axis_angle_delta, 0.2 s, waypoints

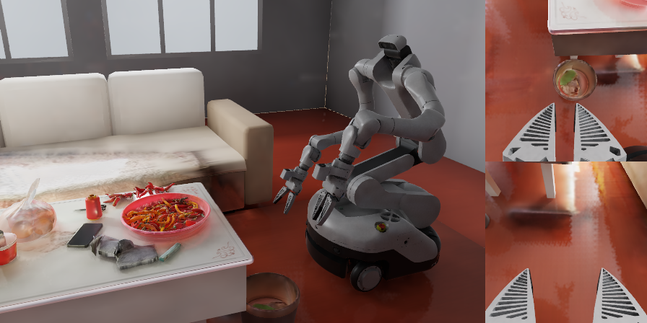R 435 -228 -185, 51 0 -86, 2 -100 2, 119. L 592 414 88, 38 -3 -93, -8 -100 0, 35. Base. Camera 1354 1649 836, -33 -88 -34, -94 35 0

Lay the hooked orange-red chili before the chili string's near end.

right position: 0.0 0.0 0.0
left position: 0.0 0.0 0.0; gripper: 3.6
base: 0.5 -0.4 0.0
